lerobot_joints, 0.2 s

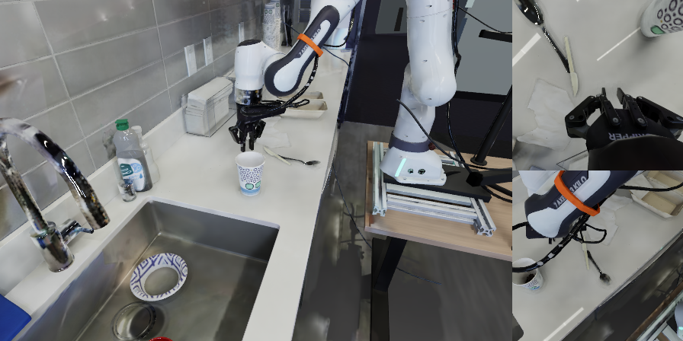R joints 6 16 14 -126 -4 143 58, 529 202 225, 2 4 -100, 58 81 5, 33. Camera 214 1039 742, 26 -78 -57, -95 -32 0
{"j1.pos": 6.5, "j2.pos": 15.6, "j3.pos": 13.9, "j4.pos": -125.8, "j5.pos": -4.1, "j6.pos": 143.3, "j7.pos": 58.3, "grip.pos": 37}

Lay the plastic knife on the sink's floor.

{"j1.pos": 3.6, "j2.pos": 4.5, "j3.pos": 13.8, "j4.pos": -139.5, "j5.pos": -2.9, "j6.pos": 145.1, "j7.pos": 51.2, "grip.pos": 36}
